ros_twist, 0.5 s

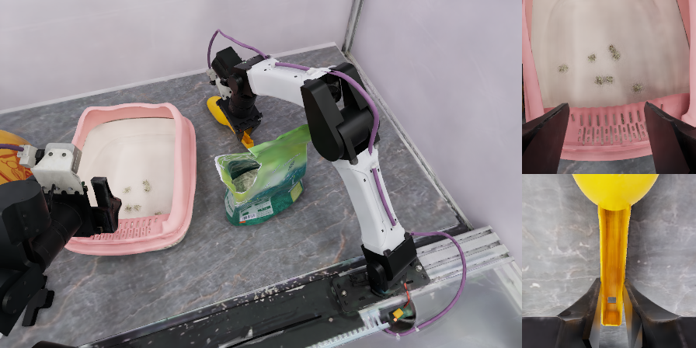R 463 -132 32, 34 9 -94, 27 -96 1, 20. L 259 195 191, 84 -30 -46, -33 -94 0, 70. Camera -119 -2 745, 52 -16 -84, -30 -95 0

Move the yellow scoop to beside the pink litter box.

right_twist: {linear: {x: 0.001, y: -0.002, z: -0.022}, angular: {x: 0.01, y: -0.02, z: -0.01}}
right_gripper: {position: 0.000}
left_twist: {linear: {x: 0.000, y: 0.000, z: 0.000}, angular: {x: 0.00, y: 0.00, z: 0.00}}
left_gripper: {position: 0.070}
